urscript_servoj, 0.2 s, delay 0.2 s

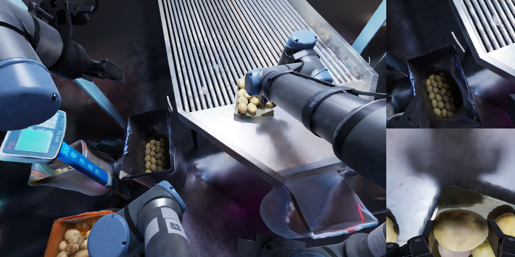R joints -73 -111 -103 -57 90 173, 593 -213 95, 0 0 -100, -39 92 0, 57. L joints -45 -53 -111 -85 70 41, 370 306 418, 46 -2 -89, -1 -100 2, 87. Camera 67 -1 755, 47 14 -87, 16 -98 -7
servoj([-1.2811, -1.9288, -1.7902, -0.9974, 1.5673, 3.0150]) # right
rq_move(88) # right
servoj([-0.7859, -0.9332, -1.9453, -1.4897, 1.2270, 0.7086]) # left
rq_move(1) # left

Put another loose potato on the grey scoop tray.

servoj([-1.2834, -1.9362, -1.7919, -0.9918, 1.5686, 3.0149]) # right
rq_move(206) # right
rq_move(0) # left
